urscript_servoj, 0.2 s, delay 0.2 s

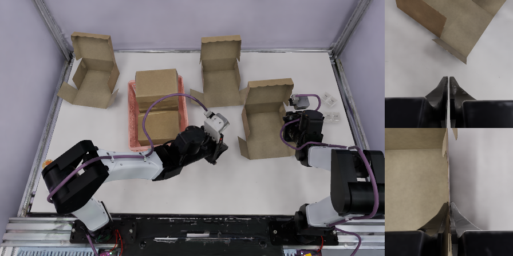R joints -2 85 25 28 -7 -4, 360 -298 43, 84 9 -53, 10 -99 -1, 2. L joints -57 92 43 26 -2 -12, 246 -70 115, 54 -75 -39, -75 -63 19, 2. Camera -175 11 956, 50 2 -87, 1 -100 -2
servoj([-0.0380, 1.4875, 0.4429, 0.4813, -0.1136, -0.0620]) # right
rq_move(249) # right
servoj([-0.9890, 1.6062, 0.7569, 0.4539, -0.0424, -0.2070]) # left
rq_move(250) # left

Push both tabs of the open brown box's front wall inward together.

servoj([-0.0380, 1.5276, 0.4256, 0.5460, -0.1107, -0.0645]) # right
rq_move(167) # right
rq_move(246) # left
